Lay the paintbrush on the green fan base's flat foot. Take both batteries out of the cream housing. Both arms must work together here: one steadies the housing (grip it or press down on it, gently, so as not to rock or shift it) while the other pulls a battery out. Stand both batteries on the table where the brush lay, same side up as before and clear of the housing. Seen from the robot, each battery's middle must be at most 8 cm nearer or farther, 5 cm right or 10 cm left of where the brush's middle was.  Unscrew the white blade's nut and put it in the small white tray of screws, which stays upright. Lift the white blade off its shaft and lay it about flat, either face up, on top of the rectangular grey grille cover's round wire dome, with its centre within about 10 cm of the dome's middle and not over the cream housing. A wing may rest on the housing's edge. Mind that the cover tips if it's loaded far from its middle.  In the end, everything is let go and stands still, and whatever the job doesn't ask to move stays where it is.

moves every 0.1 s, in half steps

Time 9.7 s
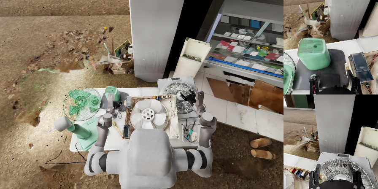C563 R585725375470526592595501531070e600743242 L446759371510557582599501487071e419748244

R478508490492496491500 L502514473493490497489
R458516481483490483500 L503530447487480494489
R455512480485490483500 L508532444486480492493
R456512482485490483494 L507530445486480492488
R449518477481488481494 L505532439483476491489e553506461
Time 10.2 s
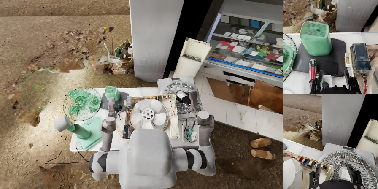C563 R576730371468543585592494538067e606740245 L446765359499565576600496505054e432752237

R459510483487490482500 L506530448486480492493e532500467
R456510482484490481495 L506530448487482494491
R450516479480490479500e539470546 L501536439486478492492
R456506485488490484500e535472539 L504532449486482492495
R456510482487488482500 L497532448486480492500
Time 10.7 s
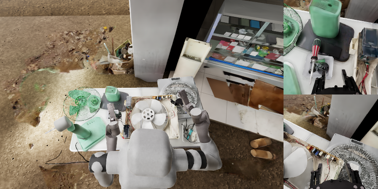C563 R564734366469560574587487547061e615732254 L446773346490574567597492523043e444751229

R451516476480488479500 L491536442483476491500e527492472
R461510481486490480500e573398556 L492532451486480492500e504492479
R465514481484490477493e561390571 L489528455487482494500
R454516478480488475493 L486534445484476493500
R468506489489490481500 L489530455487480494500e513492483
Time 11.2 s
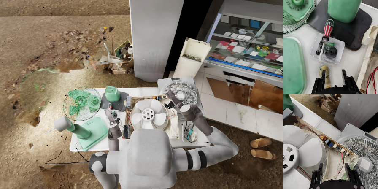C563 R552740359474576560580482558055e628710271 L443780333483583554590490543042e452749223

R464502491489490481500 L488532453486480492500e501494486
R454512481482490478500e490422597 L480536444483476494500
R463504489489490481500e488434582 L487530454485480495500
R457502491487488478493e472436589 L497516479493492497500e487498494
R446508484481486476493 L499506494e467502499
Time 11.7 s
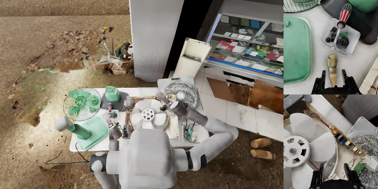C563 R542744353483588544571480568051e625696291 L441786325480588543582491556042e453748220

R461500493491490485500 L496502498
R460504491490490483500
R448516480479488477500e434434584
R456506489489490486500e450436560 Le482502501
R464504494492492484493 Le482502501
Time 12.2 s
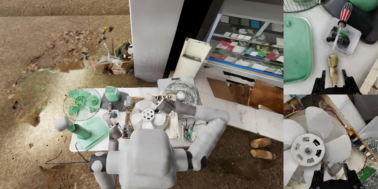C563 R531747348493595530562480576048e611683309 L441787324480588543583491556042e449748220

R451516480482488478493
R460510487486490485500
R470502497491492485500e421390528
R463510489487492482500e400380523
R467504496492490479500
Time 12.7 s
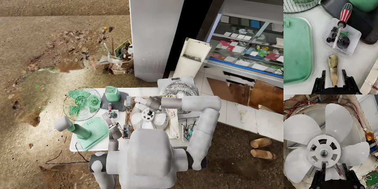C563 R520751343505599515552484584042e591662318 L440786324480588543583492556042e449748220

R483500503496496489500
R485504498495496491493e447458501
R483506494492496491493e439456499
R481502500497496490500
R487502501498496492500
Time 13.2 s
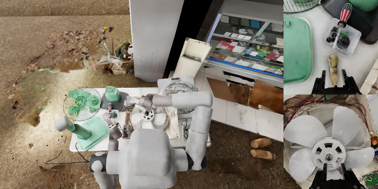C563 R515753342512599510547485587036e576652319 L440786324480588543583492556042e449748220

R487504494496496493500
R487504494494498494500e456474493
R489502497495498496500e455472492
R489502502499498494500
R492502502
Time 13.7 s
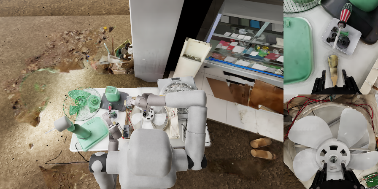C563 R512754340516598506545487588036e567648319 L440786324480588543583492556042e449748220

R496500500
Re492490495
Re492490495
R500498504
hold
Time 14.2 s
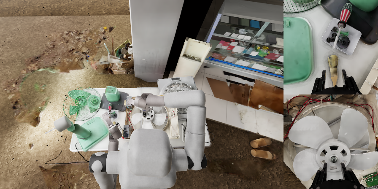C563 R512754340517598506545487588036e566647318 L440786324480588543583492556042e448748220

hold
hold
hold
R501512502 L504520500
R505522504 L506536499500498500500
R507526500 L506542494
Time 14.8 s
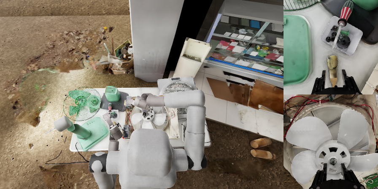C563 R513756341517598506545486588036e565648319 L441791325480588544582491556042e447748220

R506520499e488492496 L506536494498498501500
R504514500e483484491 L504524495
R507508503 L505520497499500498495
R504510500 L502518496500500500495
R502510499 L500516496
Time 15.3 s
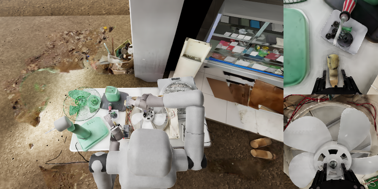C563 R513759341517598506545487588036e564647318 L442796324479588543581491557038e445747219

R503512498 L504516495
R503512498 L503516498
R503512498 L502518496
R502508499 L501512497
R502504499 L501506497
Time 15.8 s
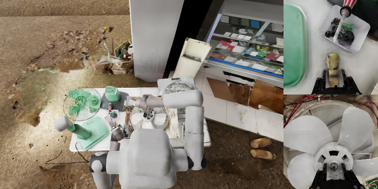C563 R514761341517598506545487588036e563648319 L443799324479588543581491557038e444747219

hold
R500502500498500501465 L501502497499500498471
R500502500498500501465 L501502497499500498471
R502500499500500500478e496494498 L499500498500500500482
R502500499500500500478e495492496 L499500498500500500487
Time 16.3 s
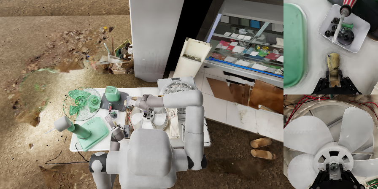C563 R514761341516598505545488588024e564648319 L443799324479588543582491557023e444747218

R502500499500500500478 L499500498500500500487
L500500500500500500487
hold
hold
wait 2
R500500500499486498490 L474484499498504504490
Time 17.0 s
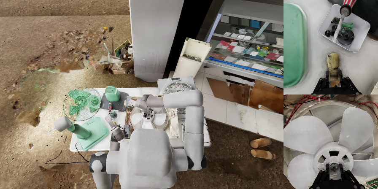C563 R514761341516598506543488589024e564648319 L442799324480588543582492557023e444747218

R500500500496474498490 L450468498496508505490
R500500500495480499490 L450466502499504505490
R500500500495478499490 L448462503500504507490
R500500500495470499490e508508502 L447456501499506505490
R499500498496480500490e494486494 L455462503
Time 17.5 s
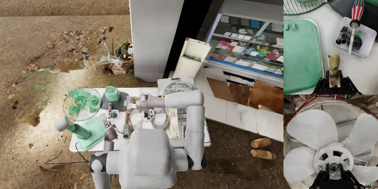C563 R514761341516598505521491597024e567653321 L431791323478589541585497552023e440747219

R501500502497482499490 L450474509
R501500502496474498490 L437482512499502503490e453500514
R500500500496476498490e484478489 L432480515e441498514
R500498500497478499490e476468484 L430484516501502506490
R501498502496472498490 L429490517500504504490
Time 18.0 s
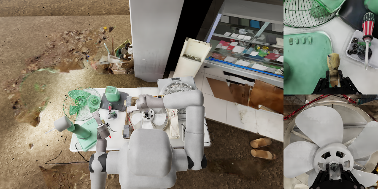C563 R514761340516599505499495600024e564648319 L417788325478589541586498550023e431746222

R501498502496476498490 L434492514
R501498502496474498490 L442498516500500504490e425478510
R501500502495466499490 L448508518e411468507
R501498502495464499490e505502501 L452516513
R501498502495464496490e513512506 L464522510
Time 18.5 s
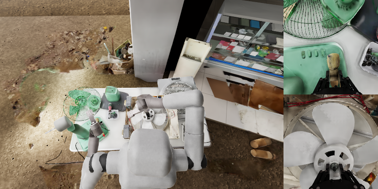C563 R514761340517598506470500595024e562646317 L404790329477588541587500550023e417742224

R500500500493466497490 L480514505e454476502
R500500500495464499490 L490502503e453472500
R501498502495464499490e513510506 L499502498498504501522
R501498502493464497490e521520511 L502502499498502501522
R498500501493466500490 L502502499500502500516
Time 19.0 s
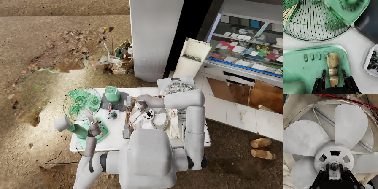C563 R514761340517598506439506579024e565648319 L402791329477588541587500550042e410738224

R498500501493464500490 Le475484501
R500500500495466499490 L507470496503502501500e470474492
R499498503496470498490e515520510 L513444490504506502500
R498498501496478498490e519526512 L512444493508506502500
R498502501495476499490 L510462494517506506500
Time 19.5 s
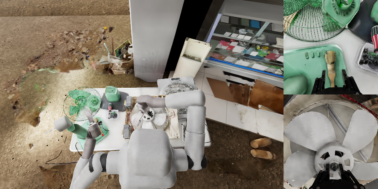C563 R514761340517598506420510559024e567650320 L404782328477585546589499546043e407734220

R498500501495468499490 L514472492527510510500e497450429
R498500501495464499490 L516488488531508512500e500442426
R501500502493464497490e508510505 L510498489532504514500
R501500502493464497490e508512505 L516502488529504510500
R500502500493464500490 L520500486529506510500
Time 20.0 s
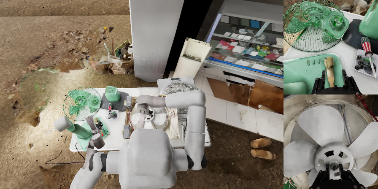C563 R513761340517598506405515529024e568651320 L405776328469564571591498542043e409722205

R501502502495470499490 L521496485522510505500
R501502502496480498490 L524498481512510500500
R501504502497484499490 L516490488510510501500
R501504502497488499490 L515488493510508501500
R501504502497490499490 L511488496508508502500
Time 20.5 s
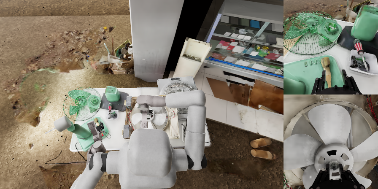C563 R513761340517598506402516512024e568651320 L409774326473554580593496535043e409715199

R501502502500494500490 L511492498504506500500
R500496500 L506496499
R498492501 L504496502
R498488501 L504496502
R498492501 L505496504
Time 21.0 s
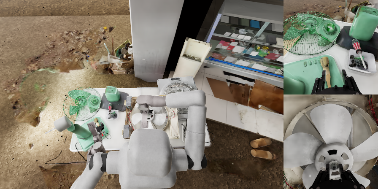C563 R513760340517598506402516510024e568650320 L409774325474553580594495534043e409713198

R498496501 L503496505
L502498503
hold
hold
hold
R495478499 L528492488512504500505
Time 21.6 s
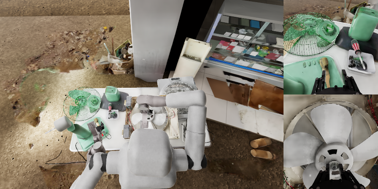C563 R513759340517598506402516510024e568650319 L410772326474551582594495533044e409712198

R492458498 L554486477522510501505
R491460501 L556500469515508498500
R487474501499506503490 L555502467510508497507
R479484501496512505490e487486494 L562494467510510497507
R474486504497514507490e483488494 L567494464510512497500
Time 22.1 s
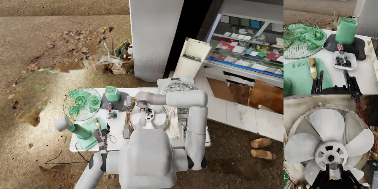C563 R510752340515599503402514515024e568646318 L424768320483537591597490522053e412707193

R484492505499508503490 L544498476505508497500
R481498504498514504490 L543500474502508496506
R473502502495520508490 L557490470505510497506
R466504502495522510490 L569490463507512496500
R477506500497514507490 L547496477504508495500
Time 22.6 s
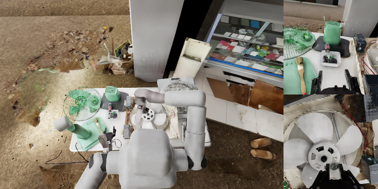C563 R504751341509600498405509529024e566647318 L438765314492531595598487513059e413702191

R477504500496514505490 L544498476500508496506
R471504499495520508490 L556490473502510496506
R466504502493524509490 L568488466504512495500
R478504502496514505490 L544496476501508497500e485492507
R476504503497514507490 L545502478498508497506e483498510
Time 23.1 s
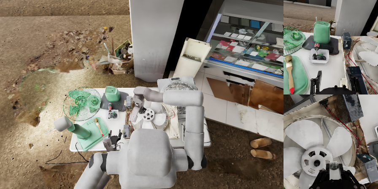C563 R498751341503600494410506543024e564650320 L450763308500529596599485504065e413700190

R469506500493520509490 L562498475501512497506
R465506500493524509490 L570498472502512496500
R463506501495526510490 L564518478501506497500
R463504501493524511490 L561536485e528548500
R466504502493522509490 L558540488e528554504
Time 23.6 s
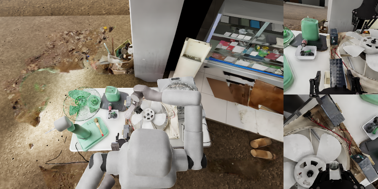C563 R490752342493599489421501561024e564654322 L466767303507528596599484497069e416704190

R460506503493528511490 L536522495
R452506501492534514490 L512508500
R450506502489536513490
R448506503489536513490
R446510504492536514490e507552515
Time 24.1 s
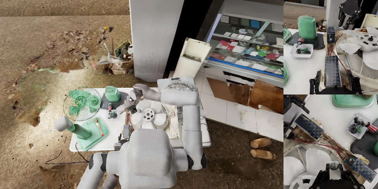C563 R477753343477596487443498582024e563661324 L468769302507528596599483497069e418707190

R447512501492534514490e508558516
R446516500490534515490 Le488506507
R445520502490536515490 Le486506508
R446524504492536514490
R446528504492534514490
